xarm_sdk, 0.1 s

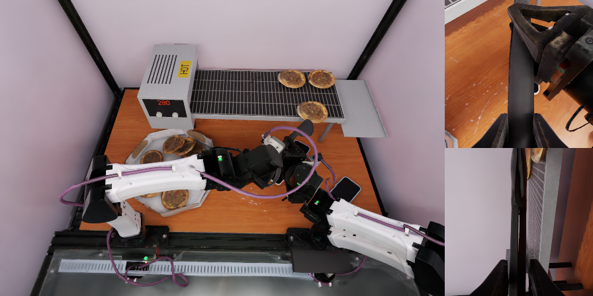R 262 -188 226, 100 3 -4, -4 4 -100, 14. L 172 -110 244, 55 -48 -68, -67 -74 -1, 18. Camera -147 1 851, 52 2 -85, 2 -100 -2
right.set_servo_cartesian([262.2, -187.7, 225.8, -92.2, 2.5, -88.1])
right.set_gripper_position(137)
left.set_servo_cartesian([172.0, -109.5, 244.0, -179.0, -46.8, -42.6])
left.set_gripper_position(170)

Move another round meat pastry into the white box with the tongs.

right.set_servo_cartesian([262.4, -187.6, 226.0, -92.1, 2.5, -88.2])
right.set_gripper_position(78)
left.set_gripper_position(116)
